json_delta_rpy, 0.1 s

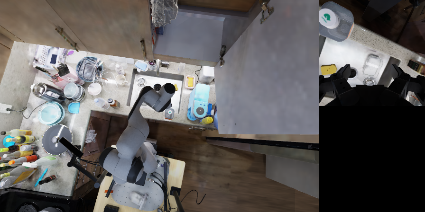R 388 -23 335, -11 19 -97, -46 86 22, 77. Camera 162 -82 1532, 17 4 -99, 21 -98 0

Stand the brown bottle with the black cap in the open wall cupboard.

{"arm": {"position": {"x": 3.2, "y": 12.6, "z": -3.8}, "rotation": {"roll": 2.2, "pitch": -2.4, "yaw": 2.4}}}
